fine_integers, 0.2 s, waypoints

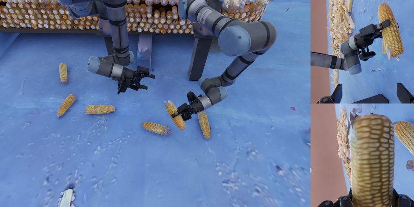R -533 -91 199, -37 88 -29, 4 -30 -95, 56. L -414 41 359, 4 -90 -44, -2 44 -90, 88. Camera -1083 25 1047, 61 -1 -79, 0 -100 1
-53326,-9101,19877,-18589,-2986,3331,5568,-41354,4087,35880,-684,26403,-16534,8760

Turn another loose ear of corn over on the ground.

-52748,-19224,13702,-22410,-4221,3666,1557,-41375,4110,35872,-679,26393,-16552,8760
